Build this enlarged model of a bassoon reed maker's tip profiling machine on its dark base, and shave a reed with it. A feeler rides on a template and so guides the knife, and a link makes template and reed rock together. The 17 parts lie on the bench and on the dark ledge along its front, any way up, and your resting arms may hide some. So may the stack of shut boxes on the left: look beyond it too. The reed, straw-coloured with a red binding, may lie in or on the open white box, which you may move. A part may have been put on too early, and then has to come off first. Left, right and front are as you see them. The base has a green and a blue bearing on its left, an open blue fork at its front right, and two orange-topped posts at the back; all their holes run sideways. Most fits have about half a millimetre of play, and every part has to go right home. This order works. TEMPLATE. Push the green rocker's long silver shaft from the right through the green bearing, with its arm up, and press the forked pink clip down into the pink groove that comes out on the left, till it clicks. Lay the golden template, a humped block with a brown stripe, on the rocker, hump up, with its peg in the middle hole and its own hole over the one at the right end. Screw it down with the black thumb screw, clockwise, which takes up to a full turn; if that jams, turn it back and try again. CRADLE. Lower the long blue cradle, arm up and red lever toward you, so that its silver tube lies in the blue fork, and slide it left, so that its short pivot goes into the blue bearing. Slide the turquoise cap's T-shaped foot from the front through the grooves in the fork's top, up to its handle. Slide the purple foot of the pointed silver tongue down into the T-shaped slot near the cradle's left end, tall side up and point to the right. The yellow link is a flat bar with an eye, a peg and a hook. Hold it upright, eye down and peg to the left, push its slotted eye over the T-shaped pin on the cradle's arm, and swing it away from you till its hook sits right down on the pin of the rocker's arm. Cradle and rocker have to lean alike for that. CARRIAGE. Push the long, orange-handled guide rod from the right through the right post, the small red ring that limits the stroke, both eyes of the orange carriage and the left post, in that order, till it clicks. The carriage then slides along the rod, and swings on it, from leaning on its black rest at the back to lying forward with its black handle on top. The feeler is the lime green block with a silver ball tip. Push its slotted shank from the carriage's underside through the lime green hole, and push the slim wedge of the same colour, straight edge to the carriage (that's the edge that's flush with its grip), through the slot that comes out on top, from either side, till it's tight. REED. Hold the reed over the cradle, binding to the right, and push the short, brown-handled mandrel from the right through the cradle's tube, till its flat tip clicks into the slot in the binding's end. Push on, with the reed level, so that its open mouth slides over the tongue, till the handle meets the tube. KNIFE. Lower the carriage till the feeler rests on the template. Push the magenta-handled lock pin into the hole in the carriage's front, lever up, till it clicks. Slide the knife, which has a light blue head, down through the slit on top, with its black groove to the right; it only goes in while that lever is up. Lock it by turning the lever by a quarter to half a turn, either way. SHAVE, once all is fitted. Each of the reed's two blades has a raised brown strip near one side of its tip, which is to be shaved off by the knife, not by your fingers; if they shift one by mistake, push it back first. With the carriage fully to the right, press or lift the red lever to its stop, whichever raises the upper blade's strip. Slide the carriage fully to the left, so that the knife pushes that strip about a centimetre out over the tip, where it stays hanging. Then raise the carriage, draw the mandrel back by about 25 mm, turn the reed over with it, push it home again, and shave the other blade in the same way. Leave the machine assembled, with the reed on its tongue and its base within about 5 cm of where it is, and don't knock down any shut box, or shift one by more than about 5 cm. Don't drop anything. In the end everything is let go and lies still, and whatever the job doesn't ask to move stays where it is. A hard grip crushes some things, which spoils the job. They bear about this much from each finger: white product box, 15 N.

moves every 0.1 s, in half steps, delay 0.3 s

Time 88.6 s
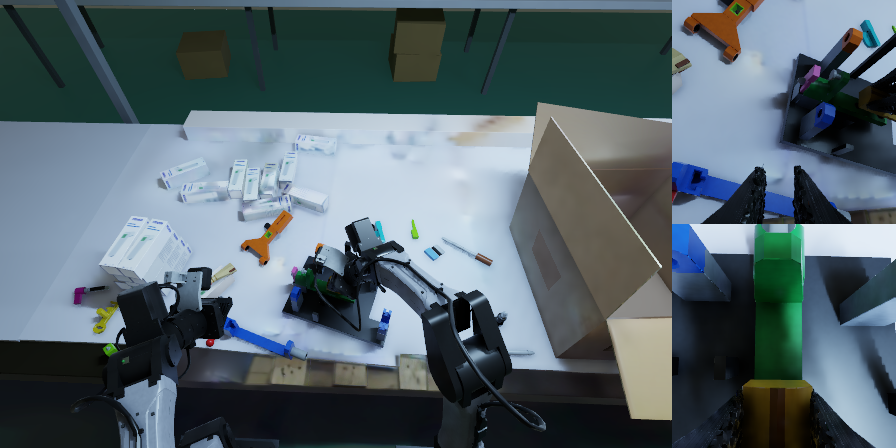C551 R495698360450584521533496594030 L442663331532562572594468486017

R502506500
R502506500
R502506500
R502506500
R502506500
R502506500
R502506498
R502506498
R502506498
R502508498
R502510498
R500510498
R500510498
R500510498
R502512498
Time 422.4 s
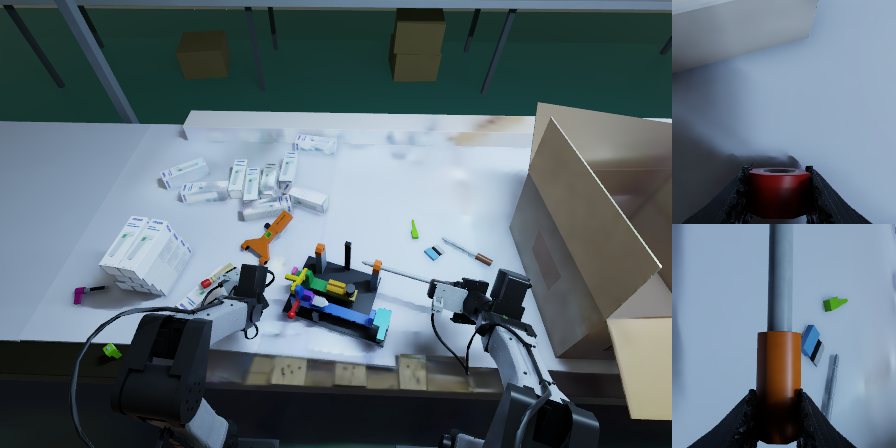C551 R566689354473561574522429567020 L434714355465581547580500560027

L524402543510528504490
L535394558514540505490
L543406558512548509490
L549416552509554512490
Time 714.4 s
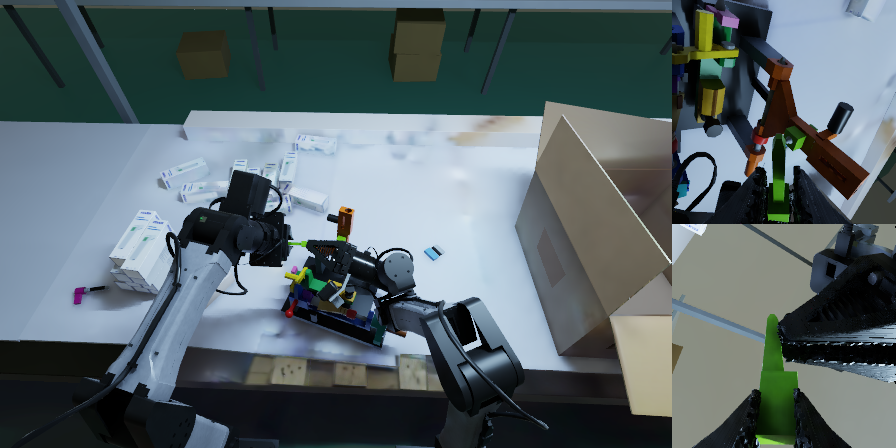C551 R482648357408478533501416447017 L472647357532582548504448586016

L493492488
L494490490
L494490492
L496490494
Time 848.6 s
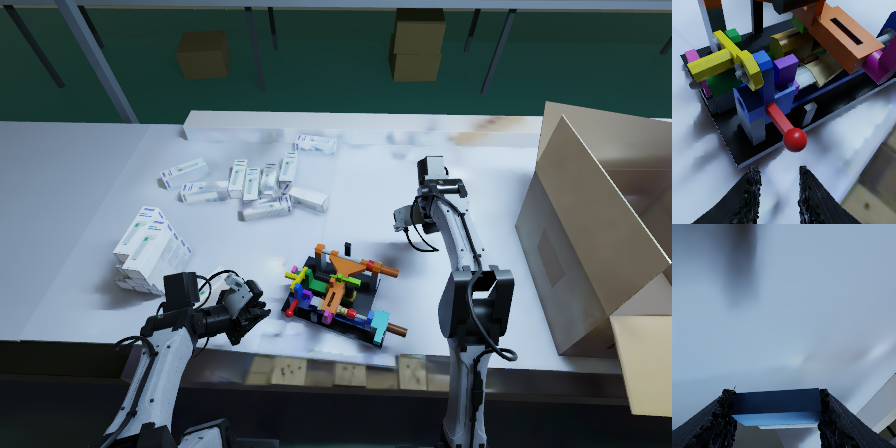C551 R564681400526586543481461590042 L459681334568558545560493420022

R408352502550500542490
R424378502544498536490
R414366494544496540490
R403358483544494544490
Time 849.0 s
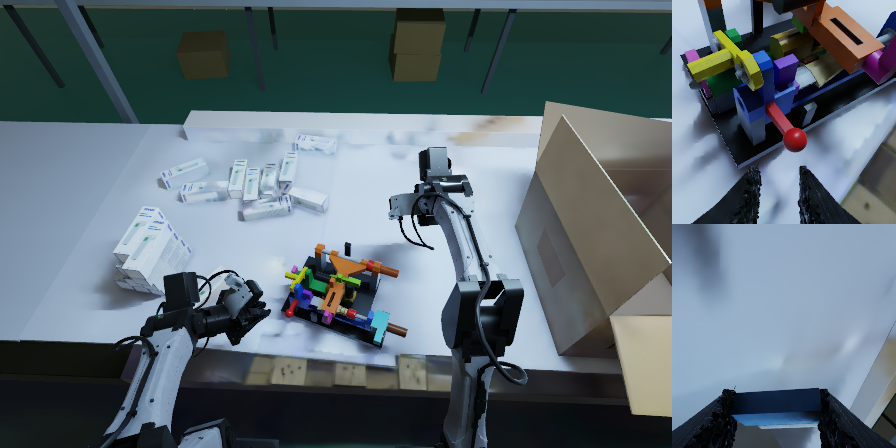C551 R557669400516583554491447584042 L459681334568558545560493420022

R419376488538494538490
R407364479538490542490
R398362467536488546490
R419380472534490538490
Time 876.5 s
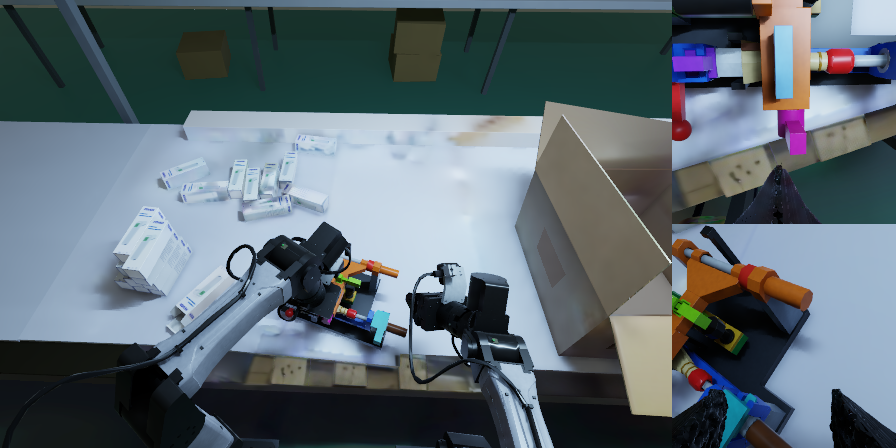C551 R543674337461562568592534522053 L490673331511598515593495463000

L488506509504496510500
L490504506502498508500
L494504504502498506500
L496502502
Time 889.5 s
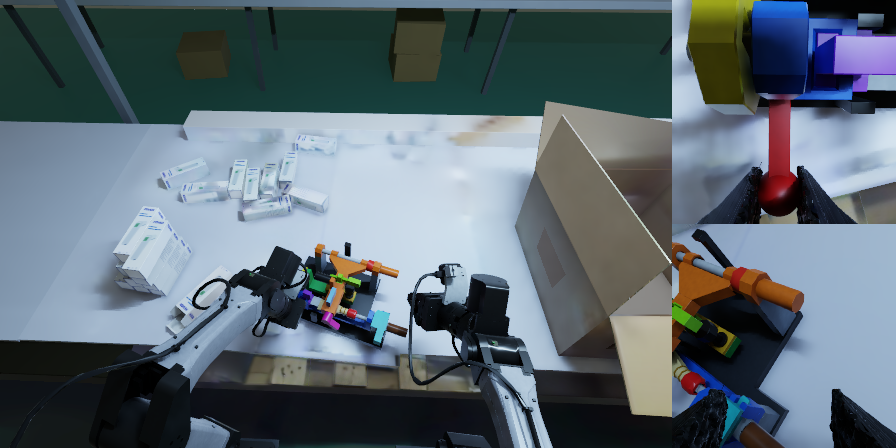C551 R544674337463562569592532520053 L470697338510596526593500464019

L496520498524498493490
L496520498520498493490
L496516498512498495490
L494512496506498498490
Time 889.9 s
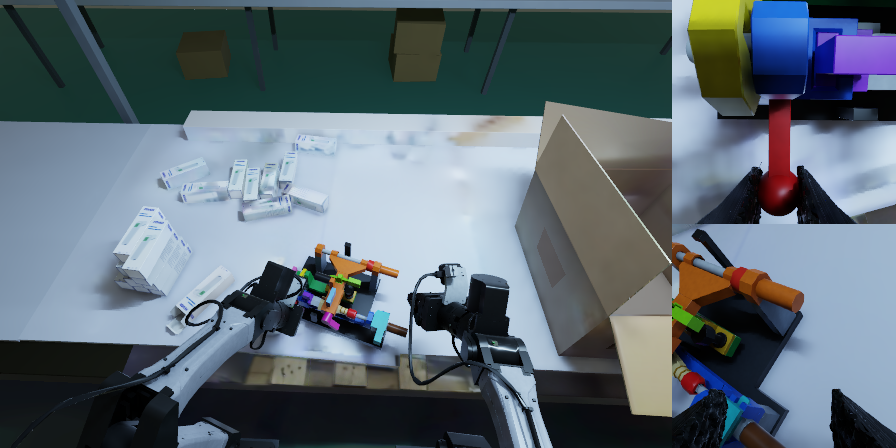C551 R544674337463562569592532520053 L470699338514591539594500465019

L496510496
L496510494
L496510494
L496510494
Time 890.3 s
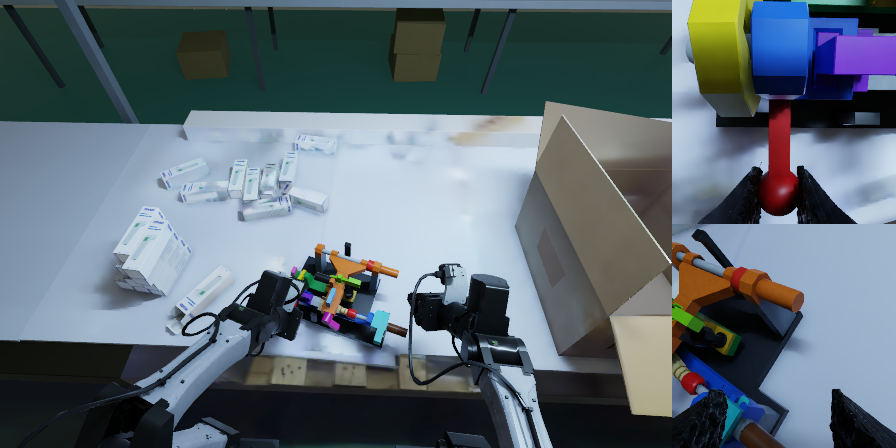C551 R544674337463562569592532520053 L470700338517588544593500464019

L496510494
L496510494
L496510494
L496510494
L496510494
L496510494
L496510494
L498506496
L498504498
L498504498498500500521
L498504498500500500521
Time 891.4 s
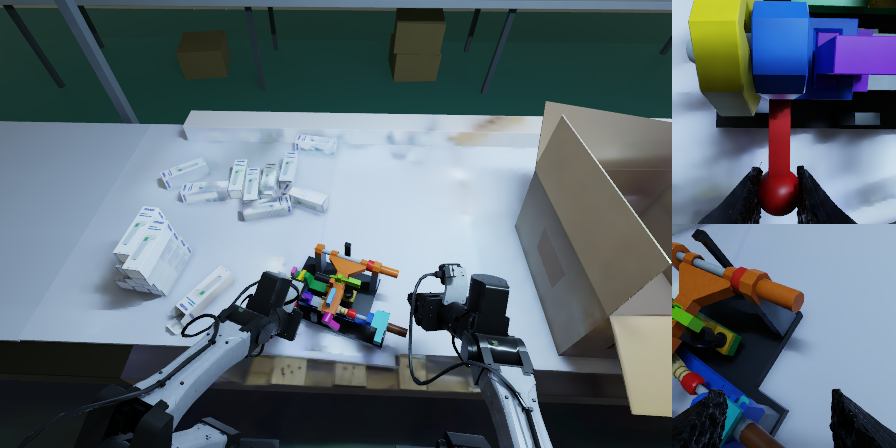C551 R544674337463562569592532520053 L470700338517588545593500464019

L498504498500500500517
hold
hold
hold
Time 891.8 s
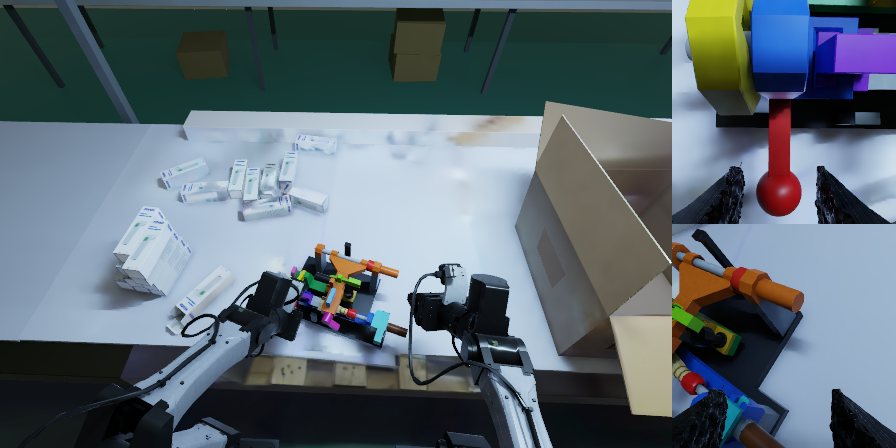C551 R544674337463562569592532520053 L470700338517588545593500464038

L498484492
L493468484
L491452476
L489442473
L493452480
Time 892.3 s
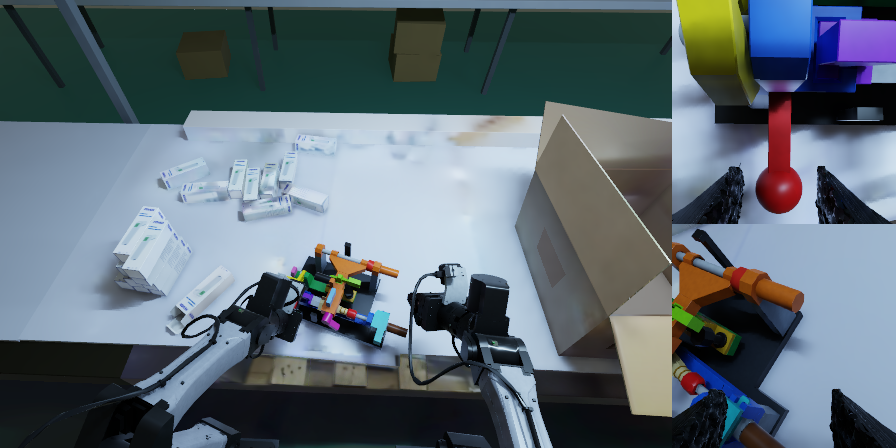C551 R544674337463562569592532520053 L470700337517588544593500464038

L498464490
L500474496
L500476498
L502474502
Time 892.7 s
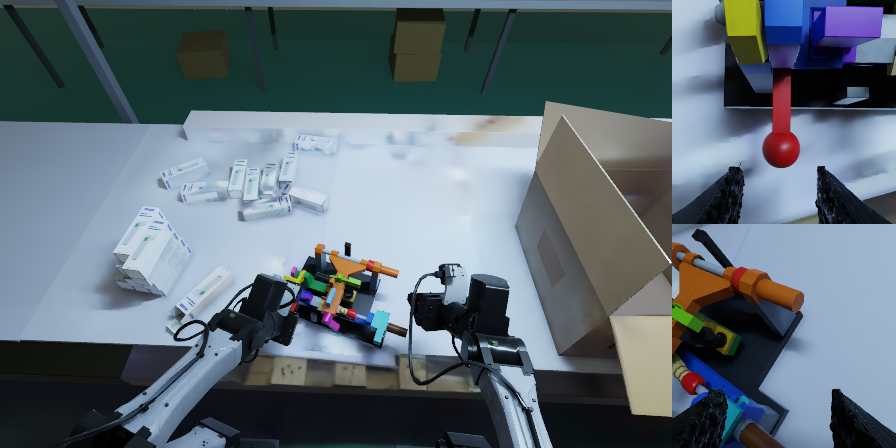C551 R544674337463562569592532520053 L468696334517588545593500464038

L502476504
L502482504
L502494500
hold
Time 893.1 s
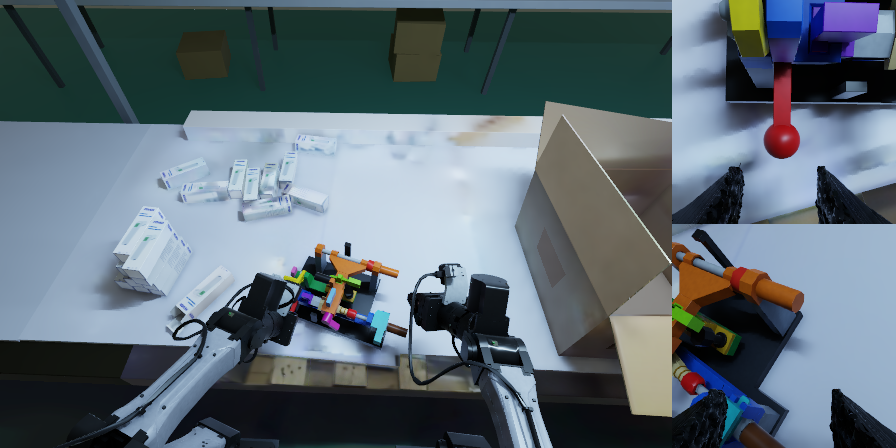C551 R544674337463562569592532520053 L468694333516588544593500464038

hold
hold
hold
L498474494
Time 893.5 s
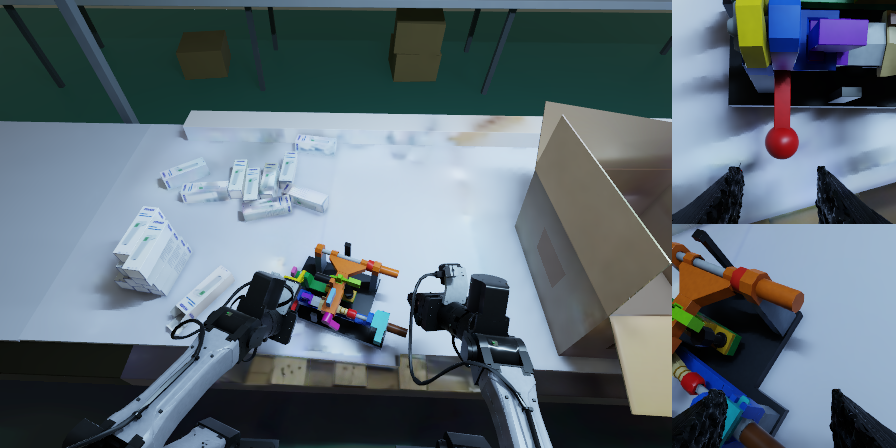C551 R544674337463562569592532520053 L468693334517588545593500465038

L495448486
L500434490494488490500
L504440492485478483500
L506466494475470477500
L508488494467468474500
L508502498463464472500
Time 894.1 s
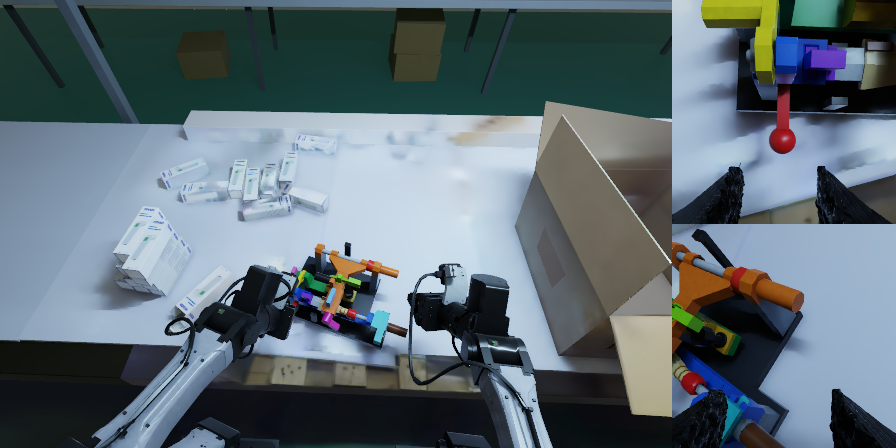C551 R544674337463562569592532520053 L468683334518586547594498467038

L512502499462464470500
L516500503464464468505
L516498505464464468505
L516500507464462468500
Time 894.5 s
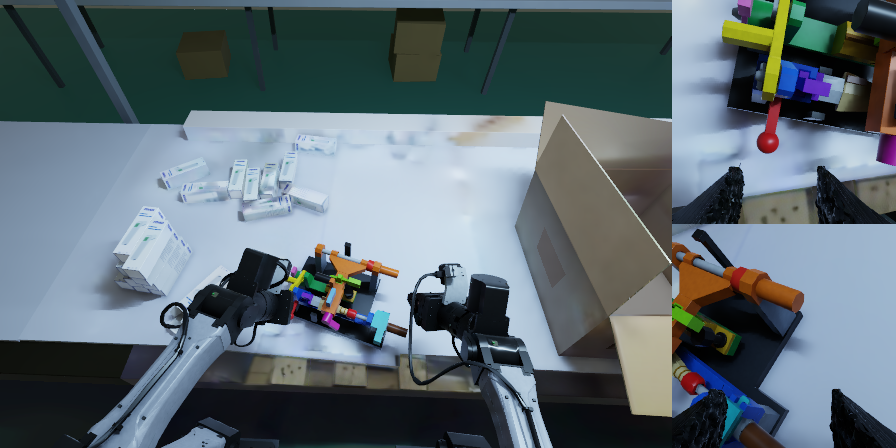C551 R544674337463562569592532520053 L469677335522588542597484483038

L516502509464462470500
L518502509462462470500
L519502511462464470500
L517502511462462470500
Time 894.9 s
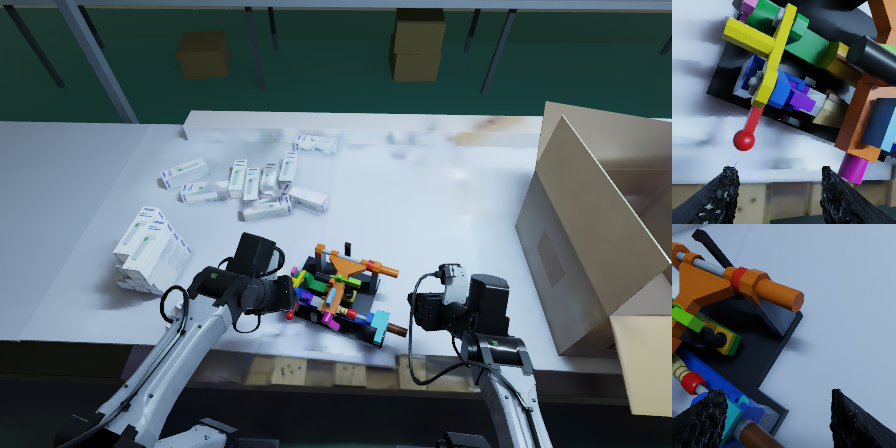C551 R544674337463562569592532520053 L471674338528589535595468505043

L517504511462462470500
L517504511460462470500
L517504515460464470500
L515504515460464470505
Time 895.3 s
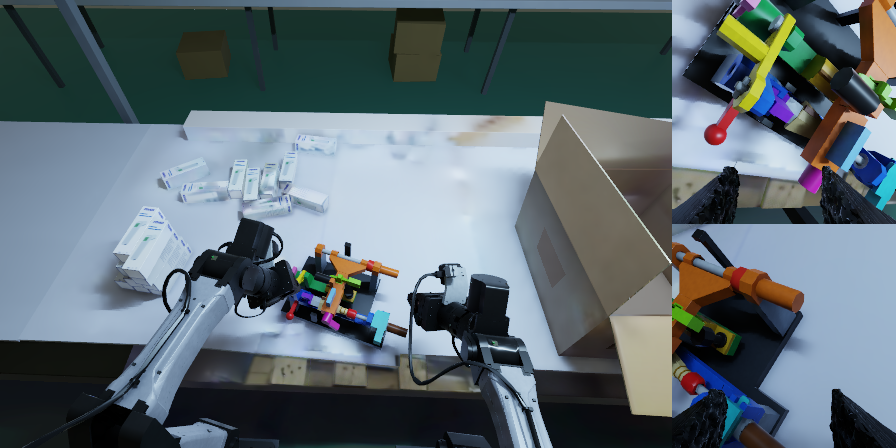C551 R544674337463562569592532520053 L473671341535589529586457527043

L515506515459464472505
L515506513459464472500
L517506515457464472500
L515508515457464472500
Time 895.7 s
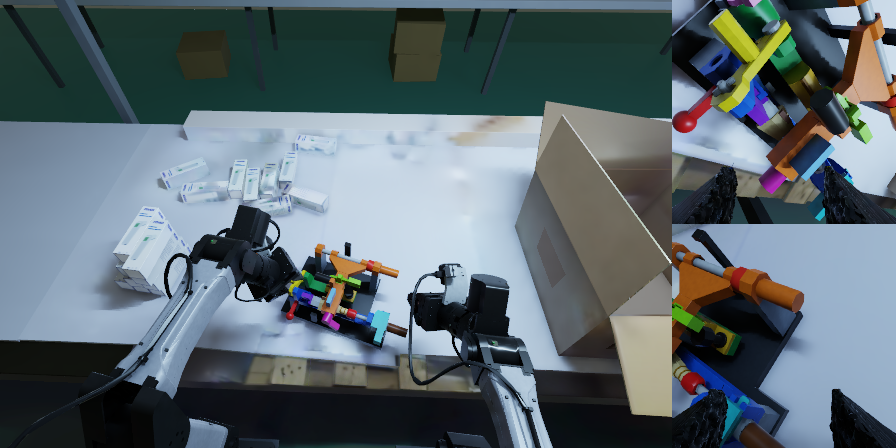C551 R544674337463562569592532520053 L475669345542587525573451548046

L515508517457464472500
L515512517457464472500
L517514517457466472500
L514516509463476480500
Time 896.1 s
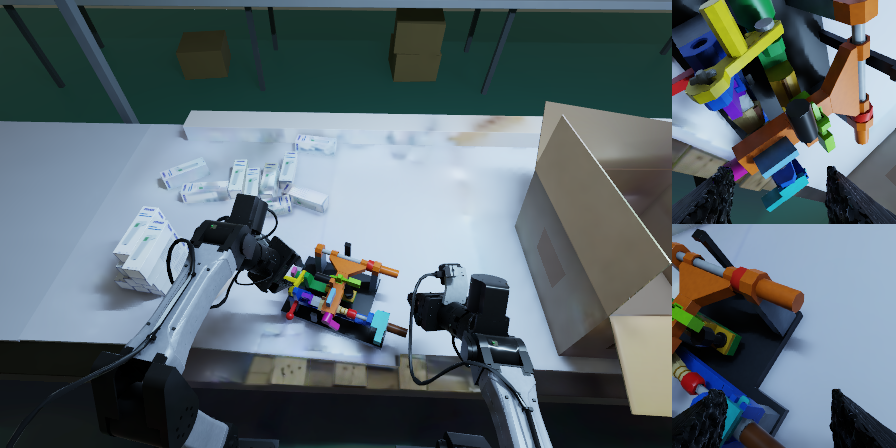C551 R544674337463562569592532520053 L476667350549585520556452567047

L514522503471484485500
L514526499477490489500
L514532499482494491500
L516538499484496493500
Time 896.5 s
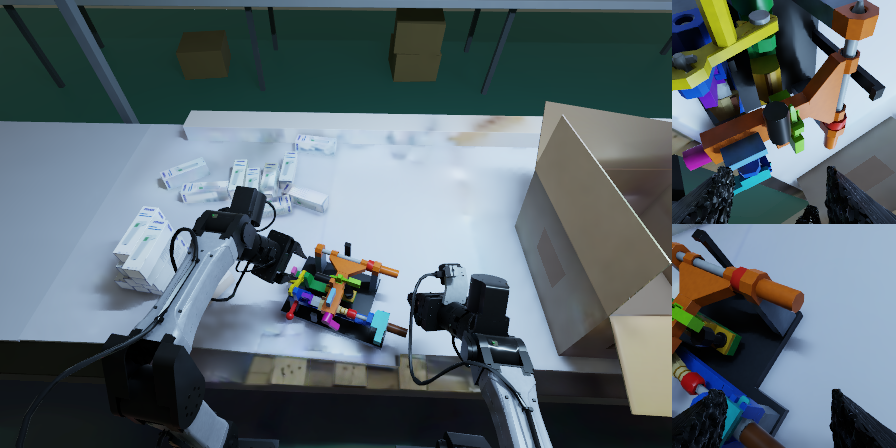C551 R544674337463562569592532520053 L478667353555582517539456581047

L518542501484498493500
L518544503486498495500
L516544501486500495500
L514542497488502497500
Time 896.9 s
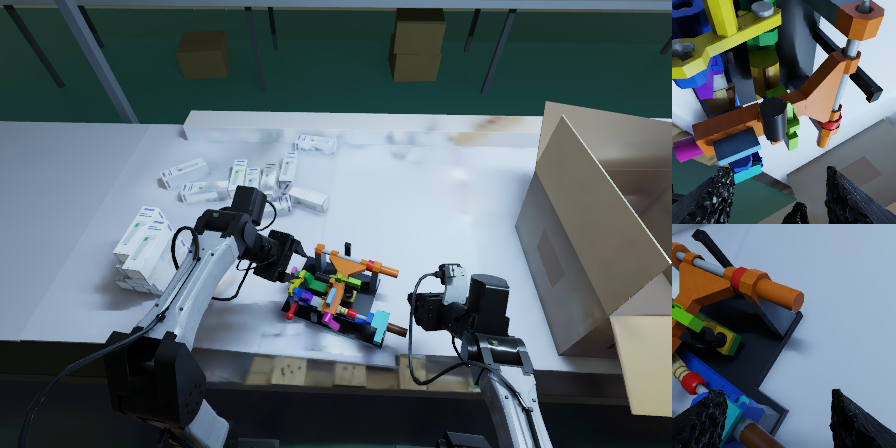C551 R544674337463562569592532520053 L479666353557581517534459584047

L512538495488502497500
L512538495488502497500
L512538495488502497500
L512538493488504497500
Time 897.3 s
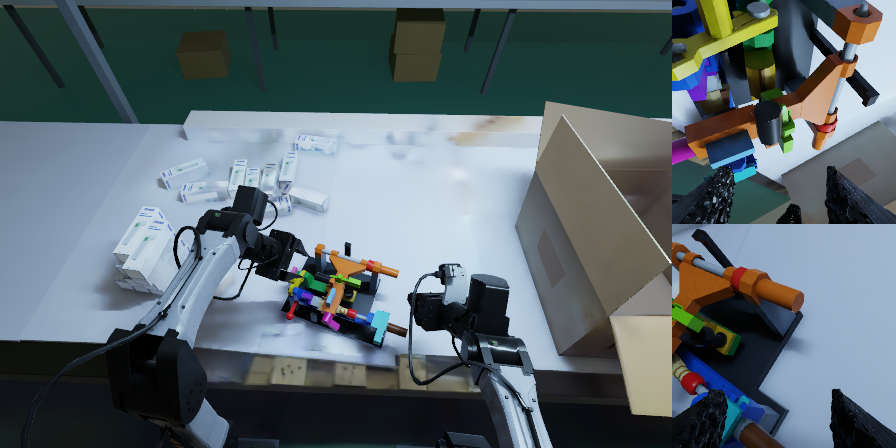C551 R544674337463562569592532520053 L479667354557580517532459585047

L510532494490504498500
L506518498494502498500
L504504500
hold
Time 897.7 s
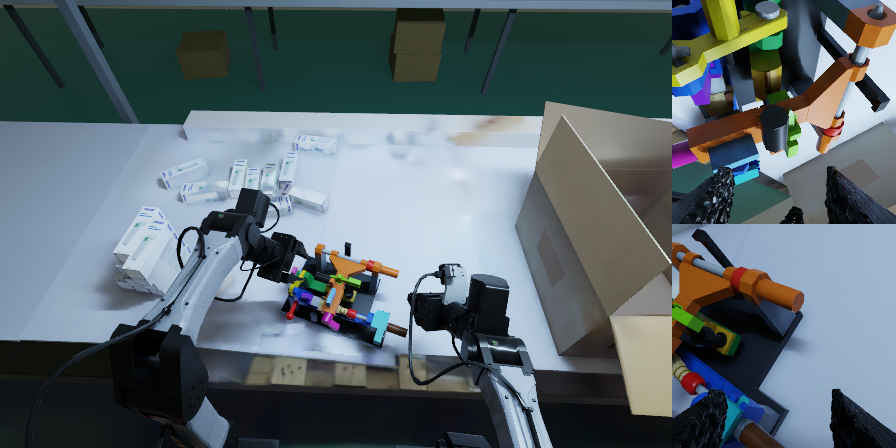C551 R544674337463562569592532520053 L480670354558580514532462587047

hold
hold
hold
L508514500
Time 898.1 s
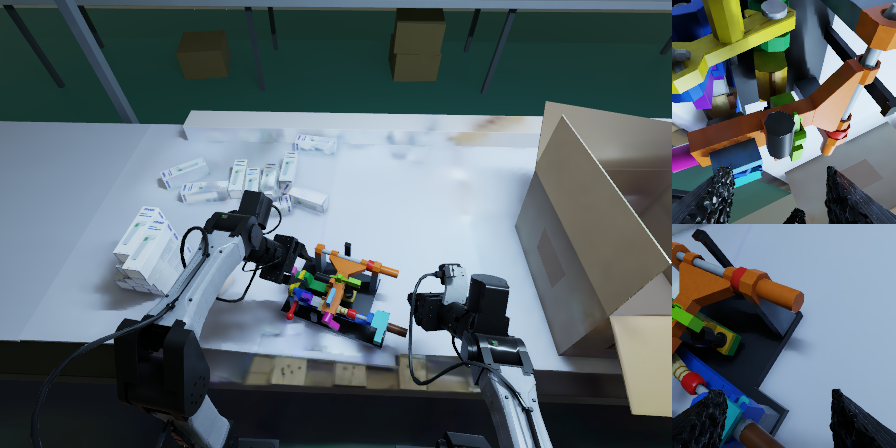C551 R544674337463562569592532520053 L481672354559580512533463587047

L516526501
L524536505
L525534511
L517524515
L511520515
L509518516504496502500
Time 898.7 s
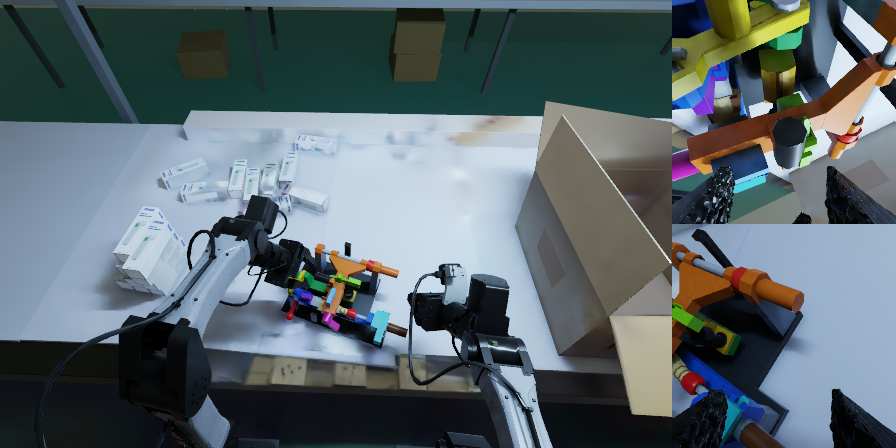C551 R544674337463562569592532520053 L484676353559580510534464587047

L509520514
L507520512
L503516512
L501514512
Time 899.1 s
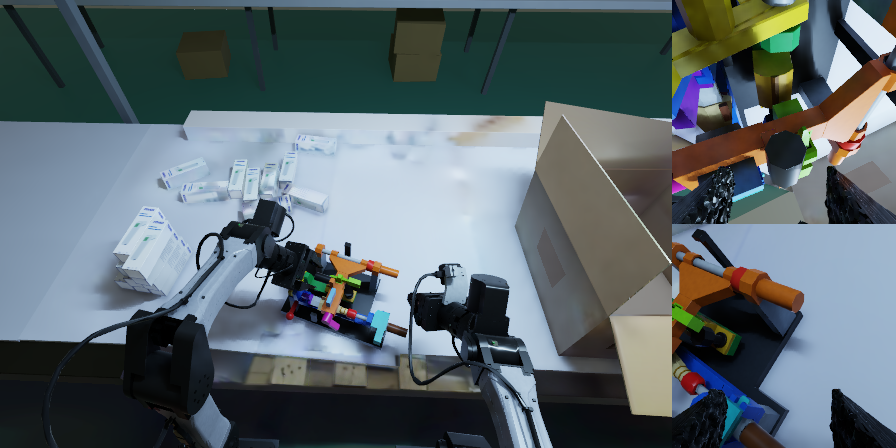C551 R544674337463562569592532520053 L487679354560579511533463587047

L503516512502498504500
L504520510502498506500
L502518508502498506500
L496512508502496506500
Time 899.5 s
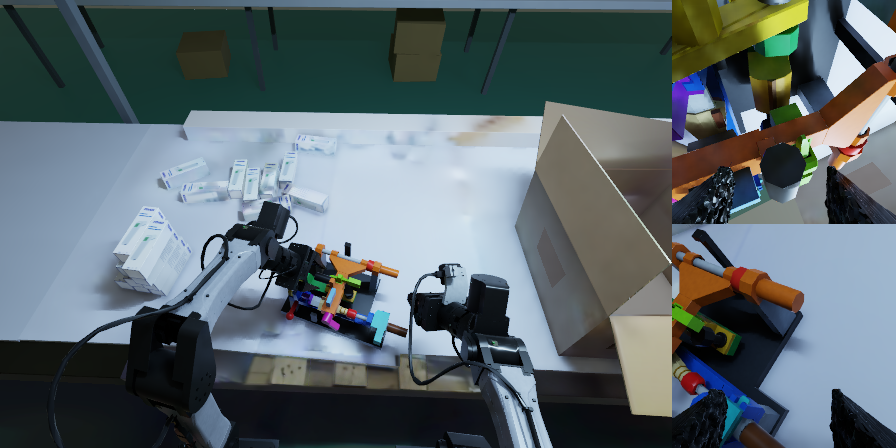C551 R544674337463562569592532520053 L488681354561579511533463587047

L492508510502496506500
L490506508502496506500
L490506508502496506500
L490506508502496506500
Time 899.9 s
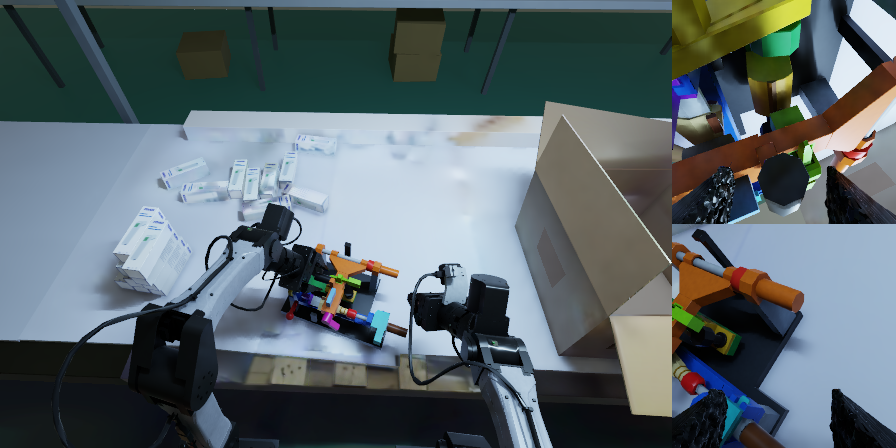C551 R544674337463562569592532520053 L490682354561579510534463586047

L490506506502496506500
L492506504
L496504502
hold
